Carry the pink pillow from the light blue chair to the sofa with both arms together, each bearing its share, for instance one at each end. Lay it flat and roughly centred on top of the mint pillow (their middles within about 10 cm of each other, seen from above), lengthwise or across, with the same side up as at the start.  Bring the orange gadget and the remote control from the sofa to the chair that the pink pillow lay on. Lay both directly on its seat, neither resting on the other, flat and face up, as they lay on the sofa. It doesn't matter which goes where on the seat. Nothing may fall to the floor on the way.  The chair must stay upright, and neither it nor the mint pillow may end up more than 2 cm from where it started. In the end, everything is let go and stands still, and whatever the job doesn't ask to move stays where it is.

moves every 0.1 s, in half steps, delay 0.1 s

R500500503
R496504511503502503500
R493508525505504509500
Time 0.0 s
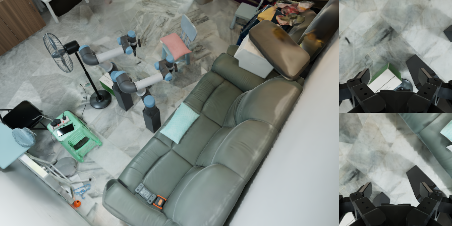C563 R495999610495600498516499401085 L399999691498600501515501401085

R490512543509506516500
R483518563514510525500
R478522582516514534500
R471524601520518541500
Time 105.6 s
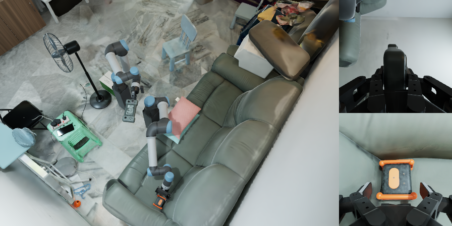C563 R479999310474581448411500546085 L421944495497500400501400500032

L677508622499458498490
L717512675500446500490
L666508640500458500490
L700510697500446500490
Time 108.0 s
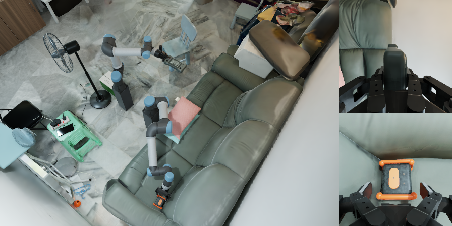C563 R479999310474581448411500546085 L499950622585500447500400500032

L504502502
hold
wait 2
L509506511500498500490
L532526546500492500490
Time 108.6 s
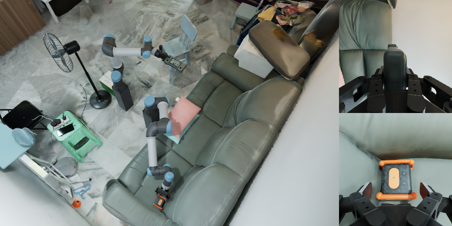C563 R479999310474581448411500546085 L500950622585500447500400500032

L565560603500482500490
L596602676500472500490
L619650760500460500490
L596628724500466500490
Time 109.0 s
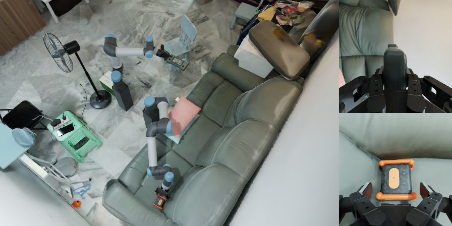C563 R479999310474581448411500546085 L507957633588501453501400500032

L566596671499474498490
L559628724500468497490
L540598672500476497490
L536660771502462499490
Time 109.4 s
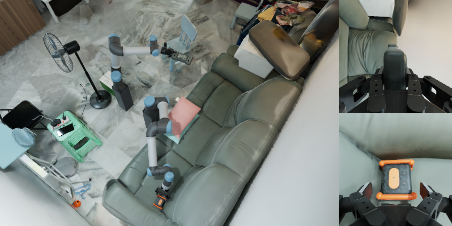C563 R479999310474581448411500546085 L517972659594500465500400500032

L524632720500470500490
L500694812500458500490
L492654748500466500490
L488616688500476500490
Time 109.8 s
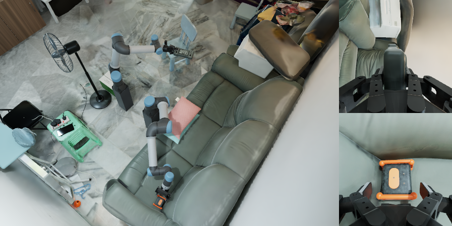C563 R479999310474581448411500546085 L521990688598500479500400500032

L451666759500466500490
L455630702500474500490
L404704799500458500490
L416664739500466500490
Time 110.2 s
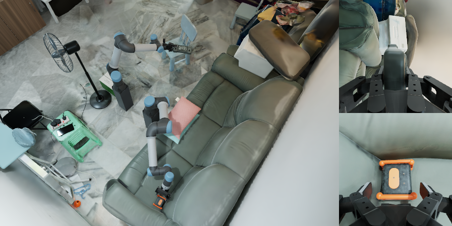C563 R479999310474581448411500546085 L517999716600500492500400500032

L429626681500474500490
L375676735500466500490
L397636681500474500490
L324704750500460500490
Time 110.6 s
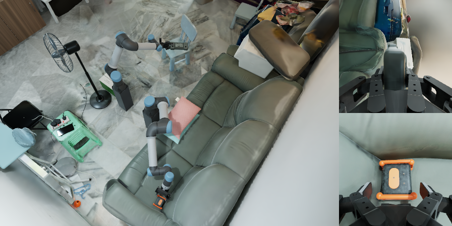C563 R479999310474581448411500546085 L507999743600500505500400501032

L354664695500468500490
L385624645500476500490
L331664672500468500490
L367626628502476499490
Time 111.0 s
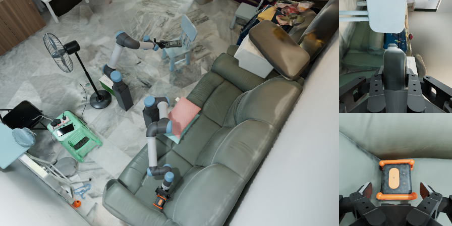C563 R479999310474581448411500546085 L490999768598500519500400501032

L301678664502466499490
L339640626500474500490
L293670637500468500490
L340628599500476500490
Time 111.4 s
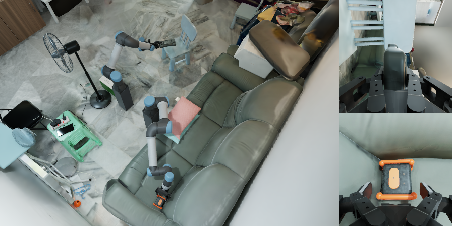C563 R479999310474581448411500546085 L470999785595500530500400500032

L317642597500474500490
L321636583500474500490
L343616567500478500490
L386582546500484500490
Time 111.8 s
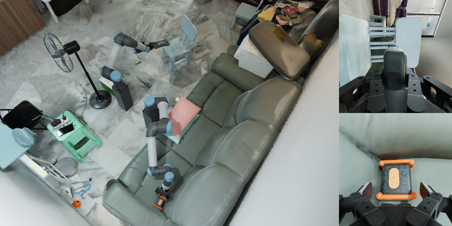C563 R479999310474581448411500546085 L449999797591500541500400501032

L430550526500490500490
L464526513
L484512506
L493504504
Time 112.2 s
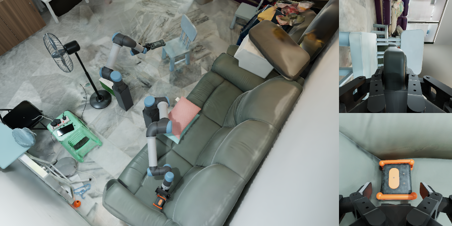C563 R479999310474581448411500546085 L438999802589500546500400501032

L497502503
hold
hold
hold
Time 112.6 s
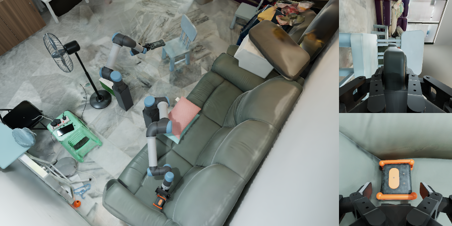C563 R479999310474581448411500546085 L437999802589500546500400500032

hold
L511504506
L536520527
L574542552
L615568578
L651588592
L670602593500502500490
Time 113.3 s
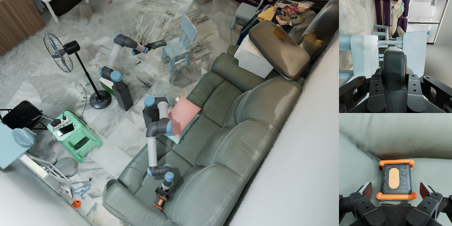C563 R479999310474581448411500546085 L444999808589500546500400500032

L675604584
L661596564
L629576545
L588552525
